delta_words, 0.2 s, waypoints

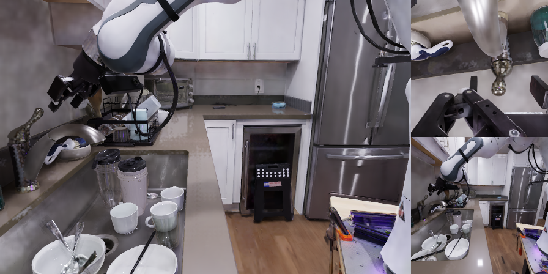R -363 84 643, -68 71 18, -26 -1 -97, 66. Camera 323, 0 25 97, 100 -1 0

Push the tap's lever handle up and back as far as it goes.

R left 27 down 25 away 8 tipaway 0 close 59
